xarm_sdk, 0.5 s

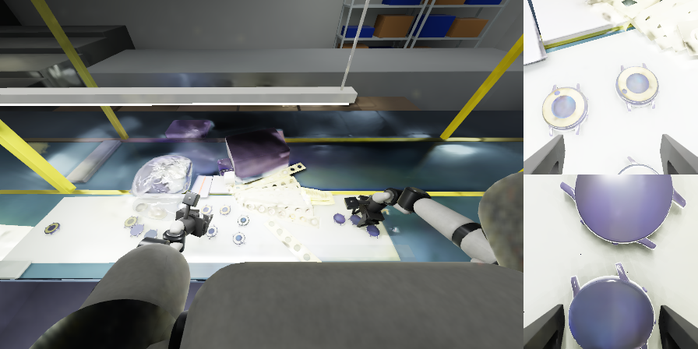R 460 -327 14, -1 26 -96, 100 -1 -1, 56. L 434 276 91, 76 -27 -58, -33 -94 0, 57. Base. Camera 63 59 685, 70 1 -72, 0 -100 -1
right.set_servo_cartesian([460.0, -326.7, 14.3, -179.4, -15.3, 89.5])
right.set_gripper_position(528)
left.set_servo_cartesian([433.9, 276.5, 90.9, 179.7, -54.2, -19.1])
left.set_gripper_position(534)
base.move(0.0, 0.0, 0.0)

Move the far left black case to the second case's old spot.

right.set_servo_cartesian([465.1, -325.2, 43.0, -180.6, -15.6, 90.1])
right.set_gripper_position(522)
left.set_servo_cartesian([433.8, 276.6, 90.7, 179.8, -54.1, -19.1])
left.set_gripper_position(536)
